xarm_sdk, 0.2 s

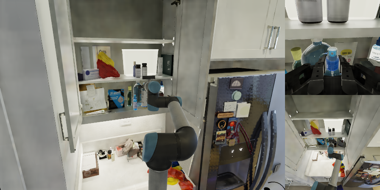R 671 -23 718, 97 -10 -21, -10 -99 0, 24. Camera -471 379 992, 91 -31 -27, -32 -95 0
arm.set_servo_cartesian([671.0, -22.8, 718.3, -179.6, -77.9, -6.4])
arm.set_gripper_position(241)

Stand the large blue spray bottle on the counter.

arm.set_servo_cartesian([671.0, -22.9, 718.5, -179.5, -77.9, -6.5])
arm.set_gripper_position(0)
